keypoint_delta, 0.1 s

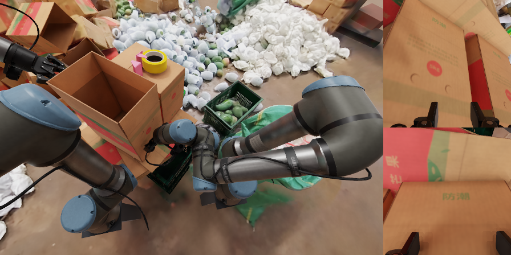R -123 707 315, -45 85 25, -49 0 -87, 87. L -455 529 491, 69 72 9, -14 1 99, 40. Camera 1569, 8 87 48, 100 -9 0

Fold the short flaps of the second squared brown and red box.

R495497503503501504498501496 L500488508500500494499500503
